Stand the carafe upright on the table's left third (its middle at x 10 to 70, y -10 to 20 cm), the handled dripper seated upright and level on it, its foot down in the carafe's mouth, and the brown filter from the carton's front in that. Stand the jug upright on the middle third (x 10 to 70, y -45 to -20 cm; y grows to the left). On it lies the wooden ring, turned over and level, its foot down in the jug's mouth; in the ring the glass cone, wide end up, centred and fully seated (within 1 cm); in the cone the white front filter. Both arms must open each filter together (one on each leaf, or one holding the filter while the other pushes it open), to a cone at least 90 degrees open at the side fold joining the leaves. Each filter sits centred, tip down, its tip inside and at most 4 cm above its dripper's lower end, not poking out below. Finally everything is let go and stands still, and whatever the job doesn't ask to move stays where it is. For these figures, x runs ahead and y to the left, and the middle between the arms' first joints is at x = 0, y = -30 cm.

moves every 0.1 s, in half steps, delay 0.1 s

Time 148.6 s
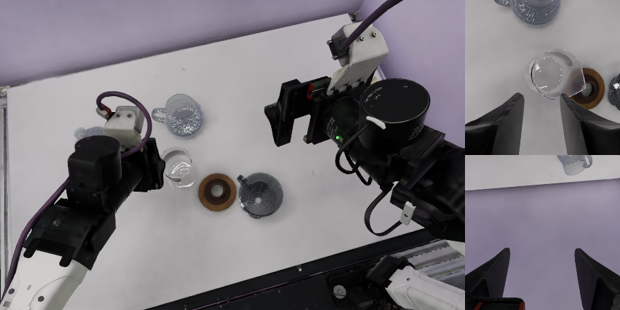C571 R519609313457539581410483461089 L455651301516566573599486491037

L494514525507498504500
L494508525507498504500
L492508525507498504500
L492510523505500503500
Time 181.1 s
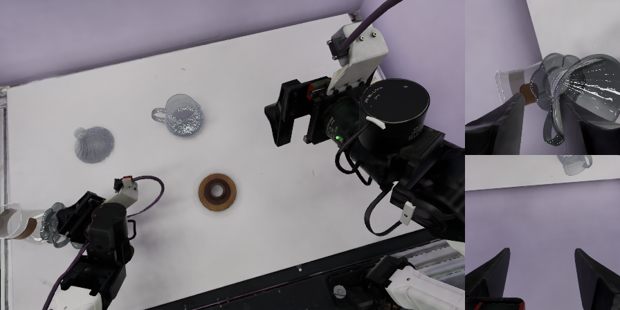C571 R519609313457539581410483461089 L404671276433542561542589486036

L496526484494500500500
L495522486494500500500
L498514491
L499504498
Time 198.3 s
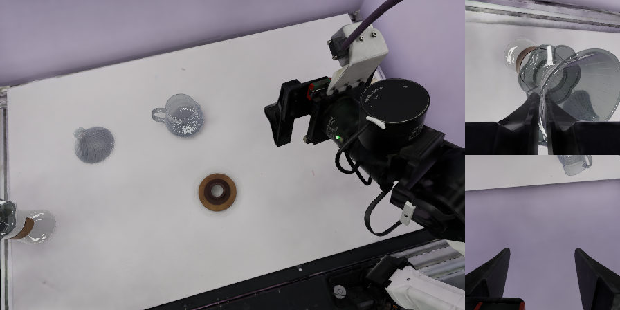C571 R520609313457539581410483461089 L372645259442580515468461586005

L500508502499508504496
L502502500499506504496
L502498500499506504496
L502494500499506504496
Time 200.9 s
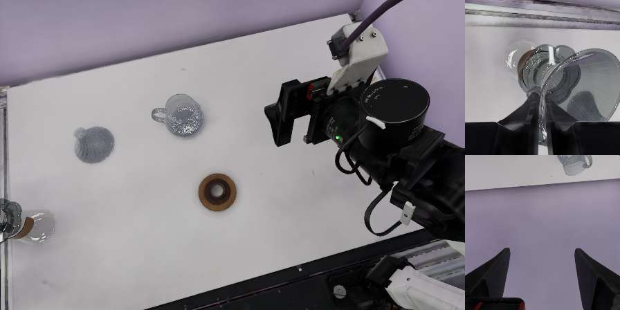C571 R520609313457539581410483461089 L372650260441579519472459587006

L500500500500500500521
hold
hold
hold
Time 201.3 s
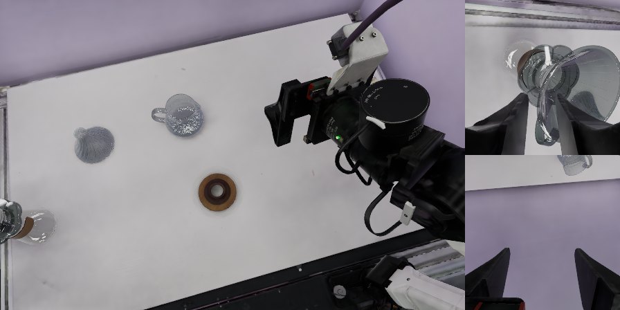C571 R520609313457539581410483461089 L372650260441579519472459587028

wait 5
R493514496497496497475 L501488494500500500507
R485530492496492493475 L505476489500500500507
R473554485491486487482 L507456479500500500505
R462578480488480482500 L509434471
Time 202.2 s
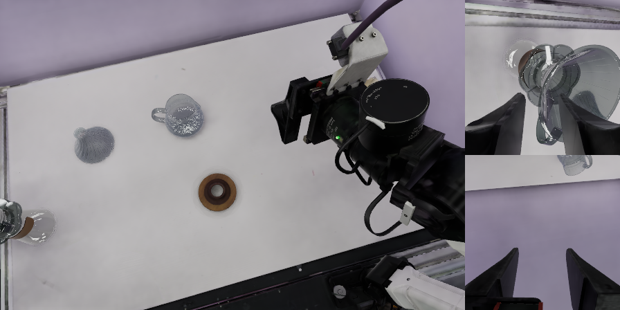C571 R519610313457540581410483460065 L372649259441579519472459587034

R453592476485476480500 L520428476504506499500
R450596477485474478500 L535434482507514496500
R450592477487474480500 L568464509516532486500
R451588475487474480500 L592486534524546479500
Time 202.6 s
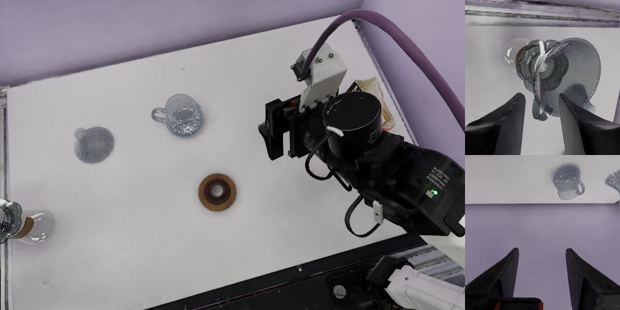C571 R514622310454550573412489453064 L374639257441577524475455586034

R451584475488474481500 L610500555529558474500
R451584475488474481500 L618514563532564471500
R451586475488474481500 L623516575534570472500
R453588476486474482500 L622512581538570473500
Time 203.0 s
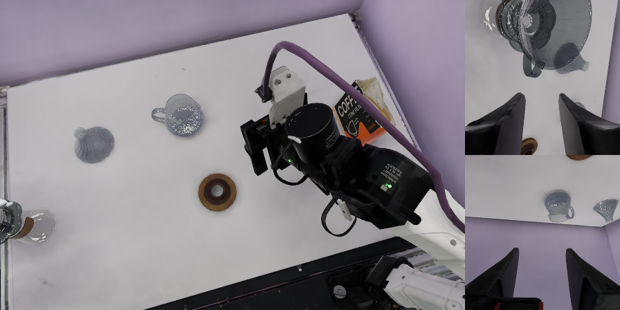C571 R508634306452560564417494444064 L388638262458578546490445583034

R453588476486474482500 L621502583542570474500
R453588474486474482500 L622496581546570475500
R452588471486472482500 L622492579546570475500
R452588469486472482500 L623490577548570475500
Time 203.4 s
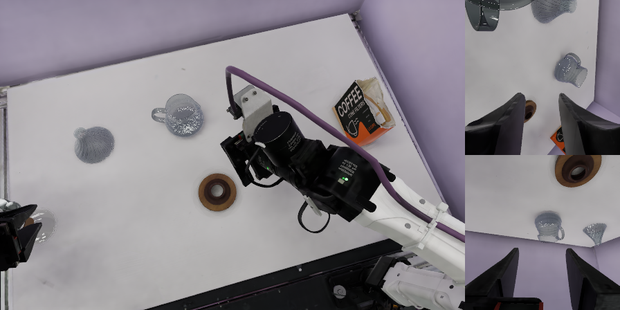C571 R501647303452569554423498436064 L405641272486572568506432573034

R454588470486472482500 L622490572548570475500
R456588468487472480500 L621494566548570475500
R457588466487472480500 L618506555548570473500
R455586468486474482500 L619516543548570473500
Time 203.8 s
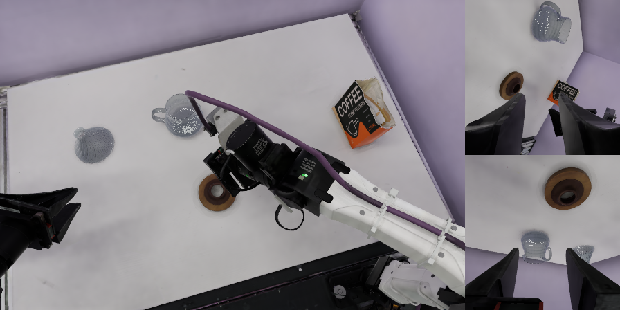C571 R495660300454577544431500427064 L422642281517558580518418555034

R454582470486474482500 L617528526548570473500
R452576471487474484500 L618532514551570472500
R451562475488474489500 L610536499550564474500
R452552477490476491500 L600534488548560475500
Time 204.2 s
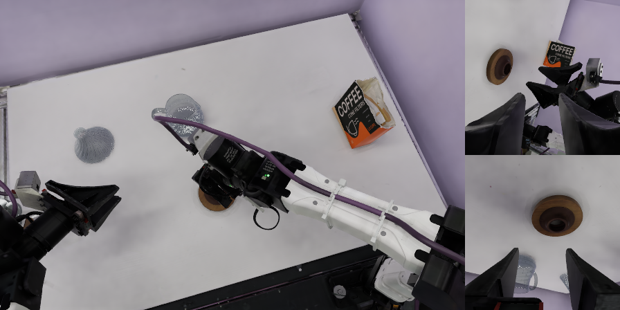C571 R490675295460586532440502420064 L438652284549540578520408534034

R459536481491480494500 L580518485544548480500
R465526485493484496500 L563504487539540485500
R476512488496488499500 L540486490532528489500
R484502490498492500500 L525480492522520493500
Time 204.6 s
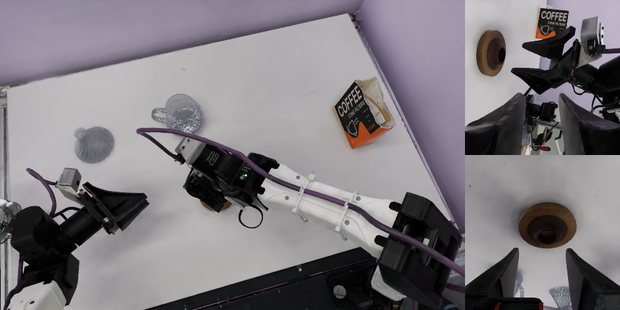C571 R486682293462589525446501416064 L449660283567523571516403517034

R488496491498494501500 L517480492514512495500
R487496493498494501500 L513490489507510496500
R489496493498494501500 L513498489501508494500
R489496493 L513502489499508496500
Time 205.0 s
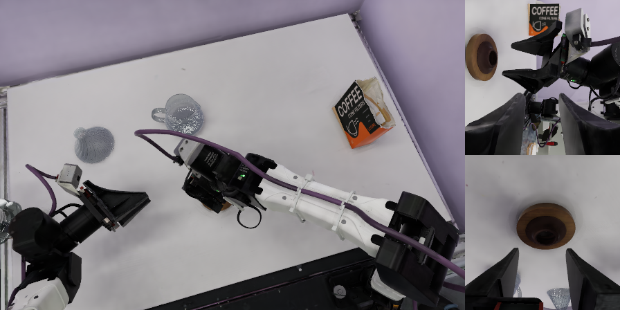C571 R485682293461589525447501415064 L450657284569517570517402507034

R492498492 L511506490497506495500
R496502493 L508506494497504497500
R500504494 L503504497
R503504497
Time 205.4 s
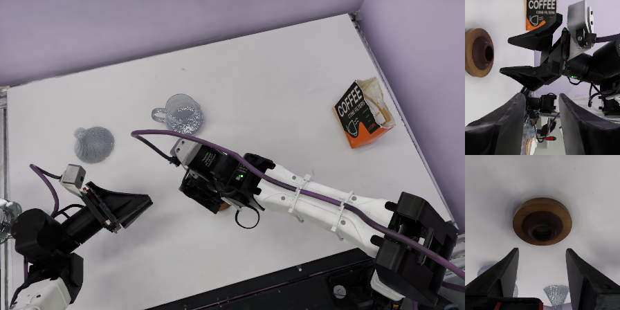C571 R483682293460588524449500414064 L452657282572516568515401507034

R505502497
R504502499
hold
hold
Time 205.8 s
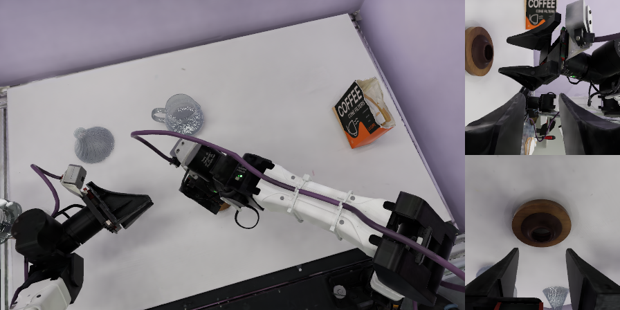C571 R484682292460589523450500414064 L452657282572516567515401507034

hold
R501516502
R501530504
R502540507500502498500
R502538507
R505538505
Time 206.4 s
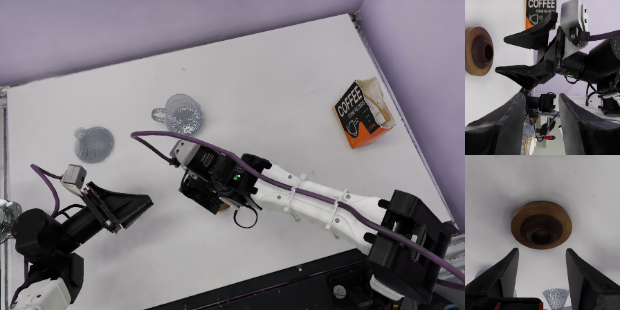C571 R483684292461589522450500414064 L452657282572516567515401507034

R505534505
R505534505
R505536505
R505536505
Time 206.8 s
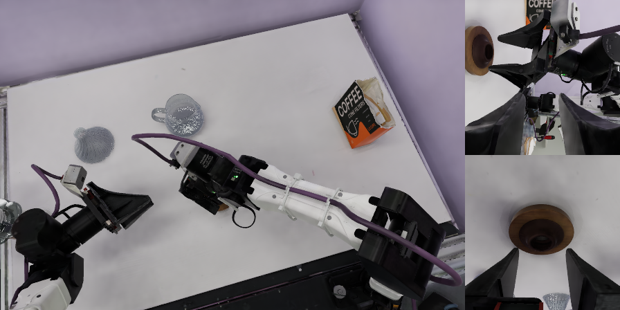C571 R483687293461589522450500414064 L452657282572516567515401508034

R505534505
R505530505
R507524504
R507520504
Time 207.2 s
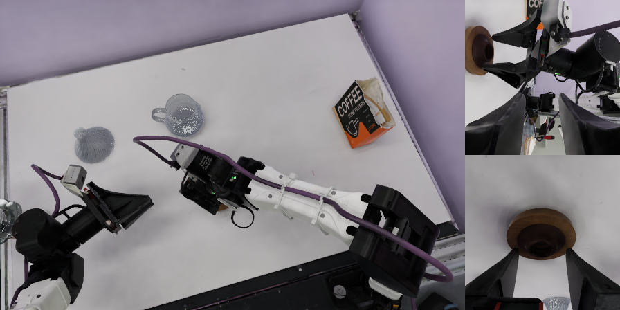C571 R482690293461589522450499414064 L452657282572516567514401508034

R509518504
R510516502
R510518502
R510518502
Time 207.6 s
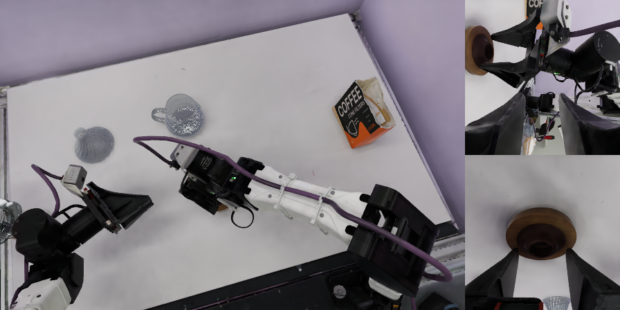C571 R482690293460589523450499414064 L452657282572516567514401508034

R510514502
R505508503
R501502504
hold
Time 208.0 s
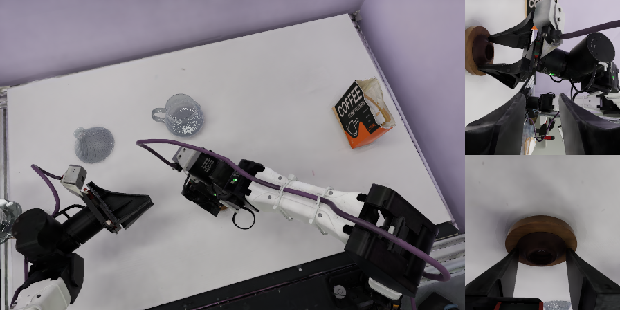C571 R483693292461589522450499414064 L452657282572516567515401508034

hold
hold
hold
R502500500500500498460
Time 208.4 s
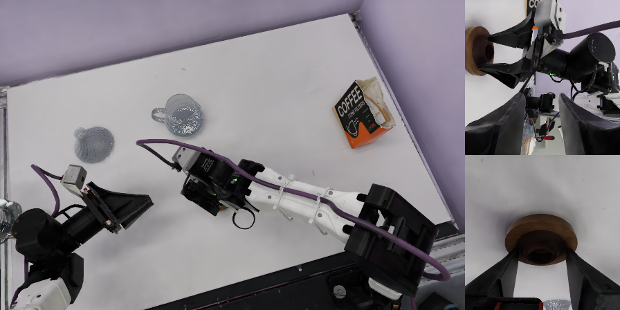C571 R483692293461589522450499414064 L452657282572516568515401508034

R502500500500500498460
R502500500500500498460
R502500499500500500460
R502500499500500500460
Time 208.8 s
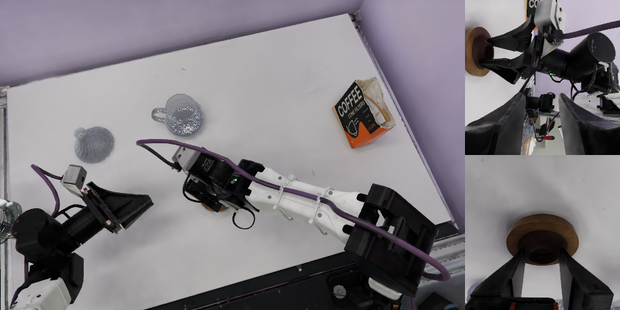C571 R483692293461589523450500414045 L452657282572516568515401508034

R502500499500500500460
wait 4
R502498499
R502498500
R502496499
R502494499
R502492499
R502488499
R502482499
R502476499
R502476499
R502478499
R502478499
R502476499
R502476499
R502478499
R500478500
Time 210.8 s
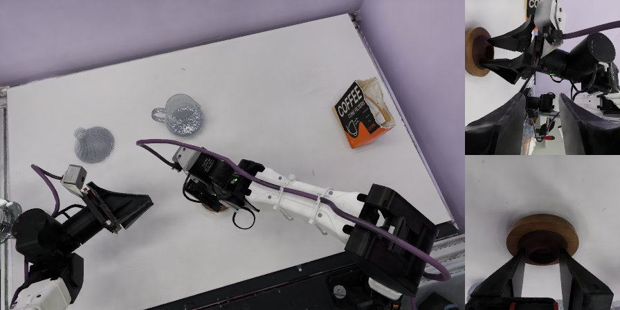C571 R483692292461589522450500414045 L452657282572516568515401508034

R498478501
R490478506
R485480509505500505490
R483480510504500507490
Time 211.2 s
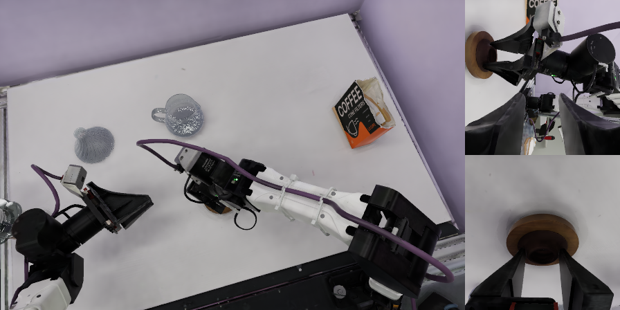C571 R485692291464591521450500414045 L452657282572516568515401508034

R485486509504500507490
R490492506
R493498504
R493500504
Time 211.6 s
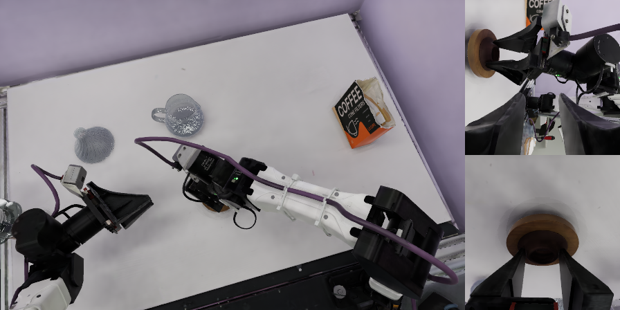C571 R484690292462590522450500414045 L452657282572516568515401508034

R493500502
R495502503
hold
hold
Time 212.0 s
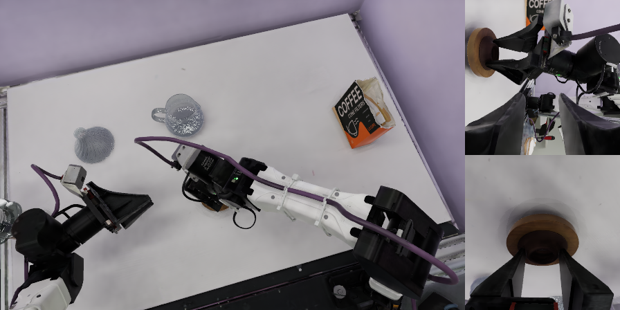C571 R483689293461589523450500414045 L452657282572516568515401508034

R502504499
R503504497
R503504497
R503504497
R505504497
R504504499
R505490497 L520490501501504496500
R505474497 L539478502501508494500
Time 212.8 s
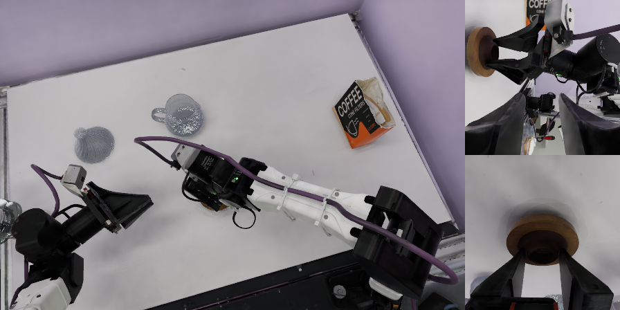C571 R483689293460589523450500414045 L452657282572516567515401508034

R509446496499496498490 L555468502502512490500
R514418495499494498490 L559460505503512488500
R520396493500486500490 L550462507501508488500
R532392489500482500490 L542464507501506488500
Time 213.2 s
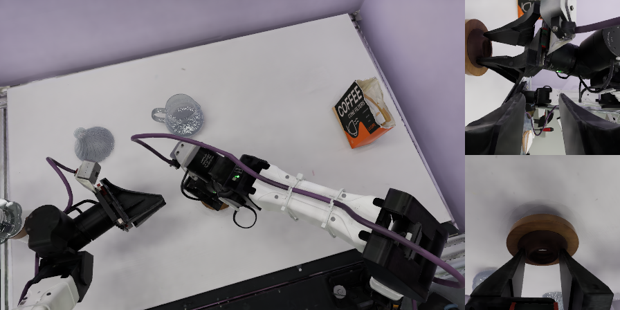C571 R483683293460589523451501413045 L461654282578513562513401504034

R545400485497476497490 L535470507499504489500
R539436483495480495490 L523478508498502491500
R540442479493478494490 L525480508498502491500
R541442475492474492490 L527480509498504491500
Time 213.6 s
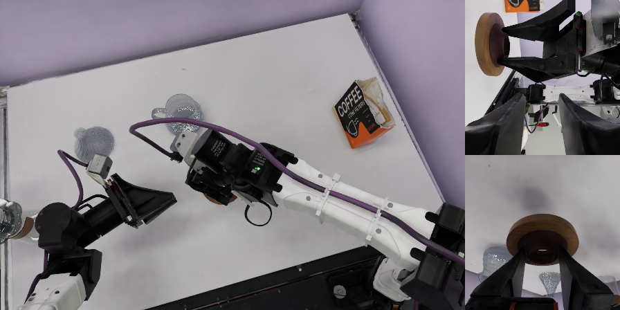C571 R487668293457587523458503409045 L466649282580509559510401502034

R546426475493472494490 L533480506497506489500
R534432480495478497490 L525486506496504491500
R537428476494476499490 L525486508496502491500
R539430475493474496490 L527484509496502491500
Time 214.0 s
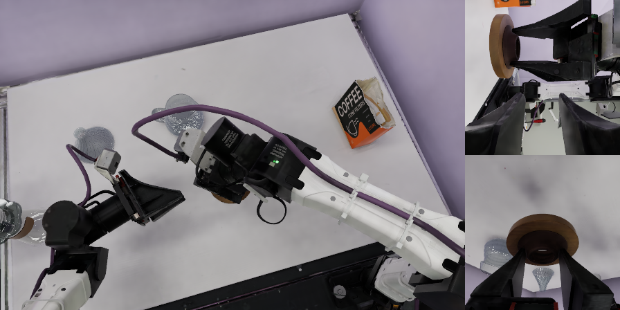C571 R492658292456588519467504406045 L471646283583506556507400500034

R544426474491470496490 L535480509496504491500
R537442476493476496490 L525486508496504493500
R536444472493478496490 L525488508496504493500
R535452470491478496490 L524490510496502493500
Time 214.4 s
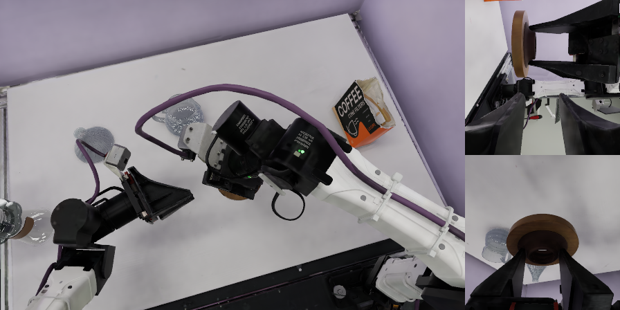C571 R496648291454588515477504403045 L476643283585503552505400498034

R532452473491480496490 L529490509494504490500
R531456477491482496490 L525490506494504492500
R524472477491486496490 L515492508496500493500
R525472475491486496490 L525484508496502491500
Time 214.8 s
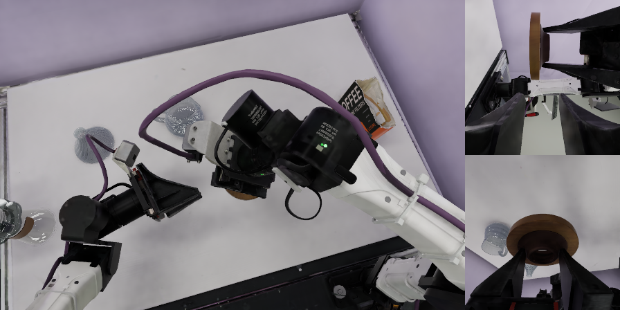C571 R500640290454588511485505401045 L480641283587501550502400498034

R525468475490484498490 L541478508497506489500
R519472480490488498490 L535482509496506491500
R513482483490490498490 L520490509496502493500
R509500482488494497490 L502500509495498497500
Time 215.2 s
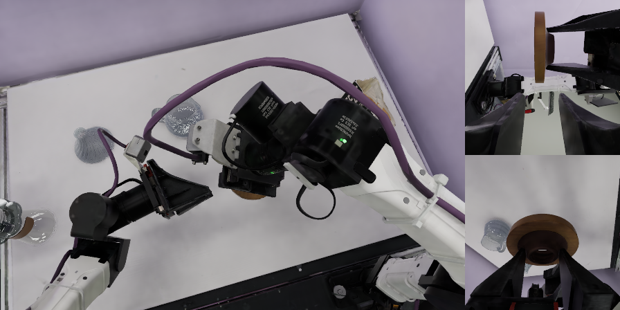C571 R502635289454588510490505401045 L486638283589498546499400497034

R506506483488494497490 L498504510495496497500
R504508484490496498490 L498504508495496497500
R503506486490498498490 L498504508495496497500
R501506488492498498490 L499504506494498499500
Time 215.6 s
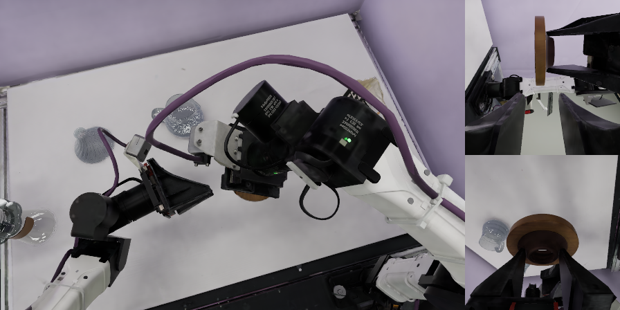C571 R503635288454589507492504400045 L486637283589497546498400497034

R500504492494498499490 L499506504
R499504498 L500504502
hold
R497504503
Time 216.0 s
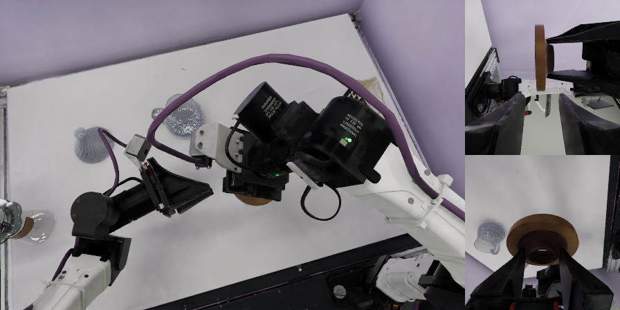C571 R504635286455589504493501400045 L486638284588498547498400499034

R497504503
R497504503
R497504503
R497502503
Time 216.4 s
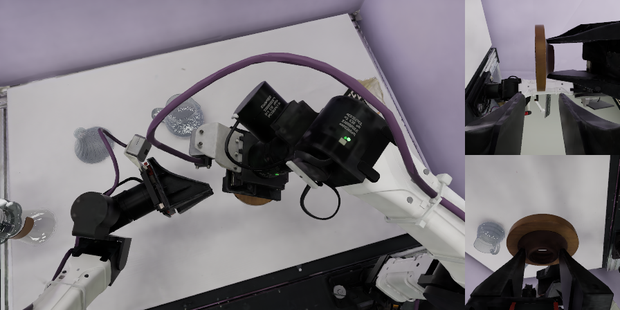C571 R504635287455589504493501400045 L486638284588498547498400499034

hold
hold
hold
hold
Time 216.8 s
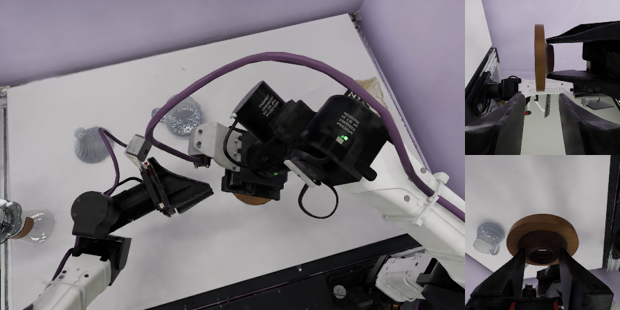C571 R503635287455589504493501400045 L486638284588498547498400500034

L518500503
L533502506
L537504507
L537506507500500498500
L529506507
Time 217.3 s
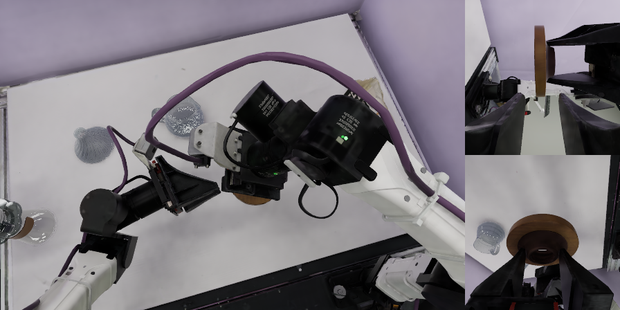C571 R503635287455589504493501400045 L490638285589498546498400500034

L527502507
L526496504507498498500
L521492505507498498500
L519490505507498498500
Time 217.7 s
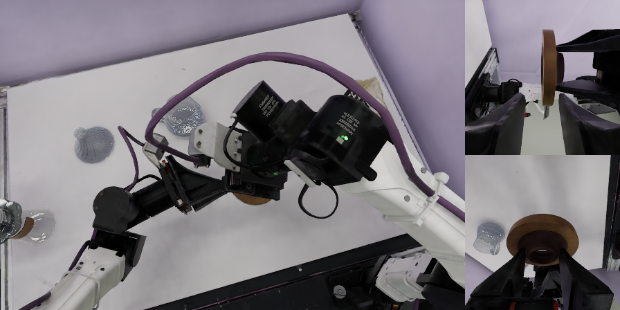C571 R503635287455589504493501400045 L493640286588499547498400502034

L519490505507498498500
L522490503507498498500
L516492502
L510492501
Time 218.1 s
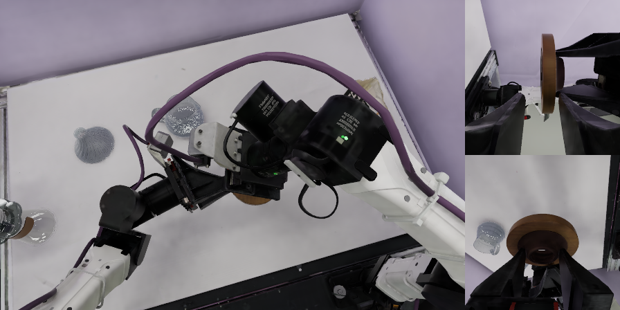C571 R503635287455589504493501400045 L496640286588499547498400502034

L506492500506500500500
L504492499506500500500
L505492497506500500500
L505494497
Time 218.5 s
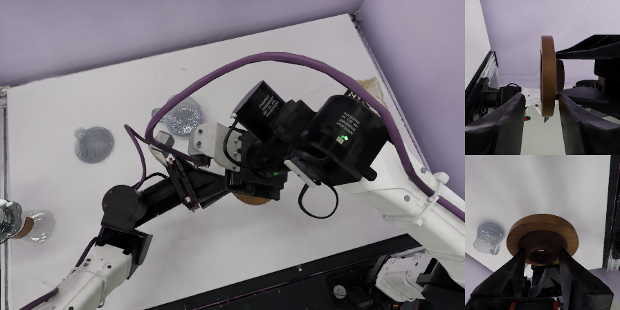C571 R503635287455589504493501400045 L496640287588499548498400501034

L503496497
L500496498
hold
hold
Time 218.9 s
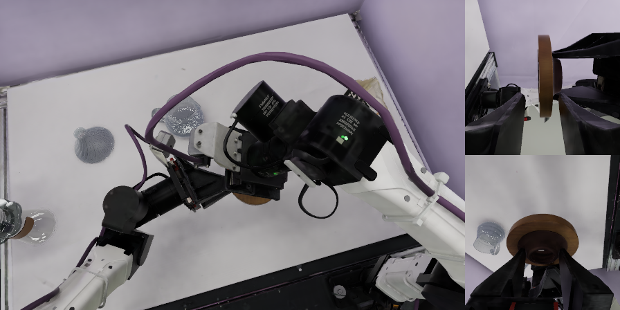C571 R503635287455589504493501400045 L497639287588498548497400500034

hold
L500500500500500500466
L500500500500500500466
L500500500500500500479
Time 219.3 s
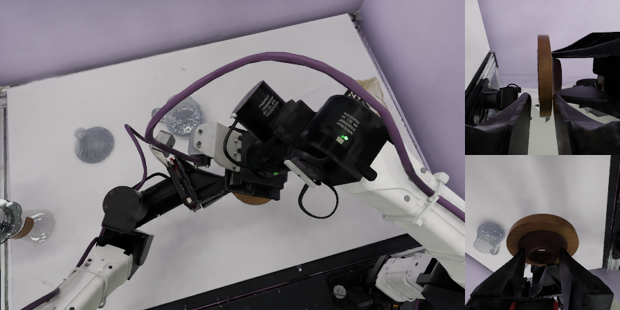C571 R503635287455589504493501400045 L497639287588497548497400499017

L500502500498502500488
L500502500498500500488
L500502500498502500488
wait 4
R500500500500500500514
R500500500498500500511
